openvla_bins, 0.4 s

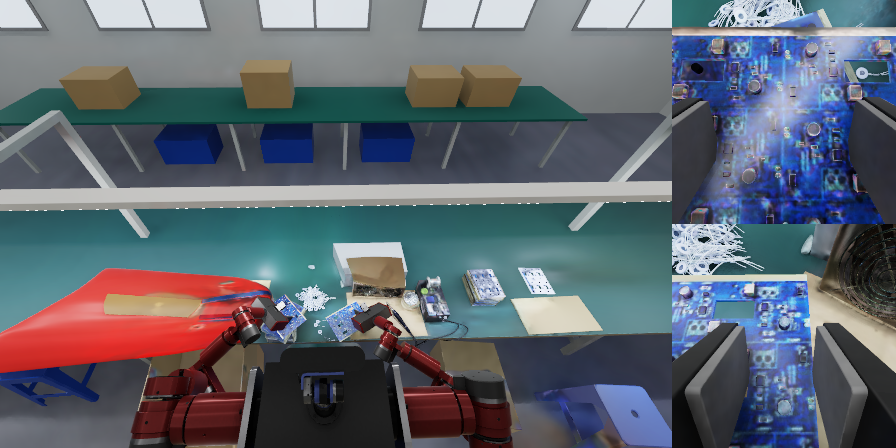R 112 399 1266, -37 4 93, 86 -37 35, 29. L -229 395 1217, 40 29 87, 68 54 -50, 59. Camera 1318, 1 -69 -73

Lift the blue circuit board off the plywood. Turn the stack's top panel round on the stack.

113 122 122 127 120 120 60 128 128 127 128 167 170 160
